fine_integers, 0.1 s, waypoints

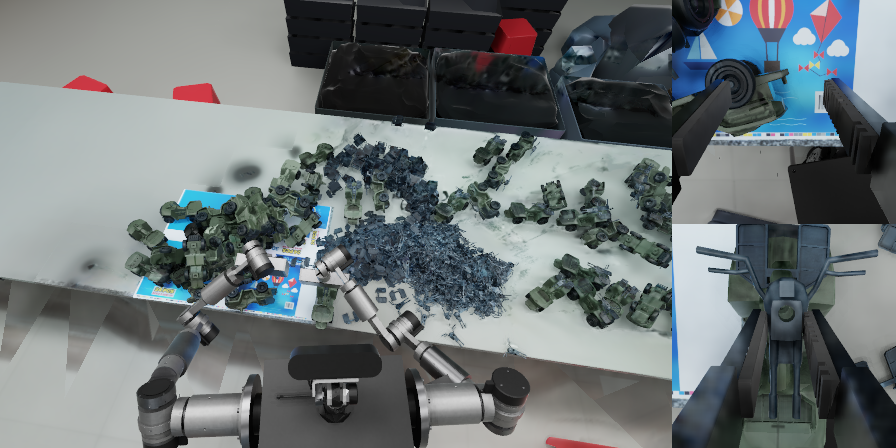R 454 7 138, 26 -4 -96, -17 -99 0, 17. L 480 210 176, 18 -2 -98, -17 -99 -1, 46. Camera -105 9 1384, 55 -3 -83, -4 -100 1
45353,736,13799,30800,-2630,4213,1729,47971,21021,17596,31080,-2647,2855,4555

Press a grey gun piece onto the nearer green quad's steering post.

45517,989,12602,30672,-2940,4102,0,48049,20857,17982,30956,-2827,2988,4426
